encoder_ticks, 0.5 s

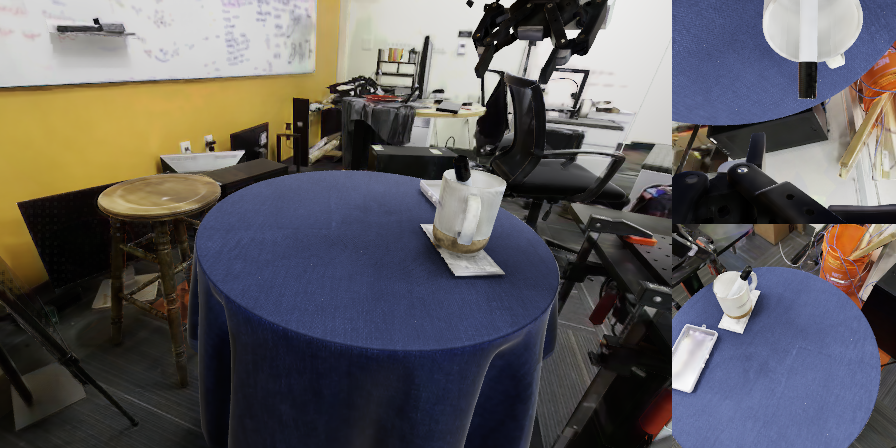R joints -4 -21 -15 -155 41 133 -111, 411 -20 257, 26 51 -82, -90 44 -1, 80. Camera 467 510 269, 28 -85 -45, -94 -33 5
2005,1806,1883,279,2517,3556,779,80

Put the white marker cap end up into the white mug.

2005,1811,1877,287,2511,3546,784,80
